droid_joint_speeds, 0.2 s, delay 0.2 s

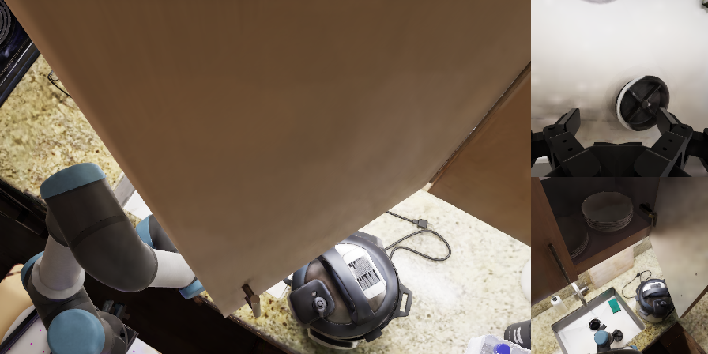R joints -208 -64 140 -175 -102 -40, 411 -124 58, 5 -25 -97, 18 -95 26, 85. Camera 131 -411 1825, 26 15 -95, 51 -86 0

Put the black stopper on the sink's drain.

[-0.01, 0.09, 0.00, -0.10, 0.00, -0.01, 0.47]
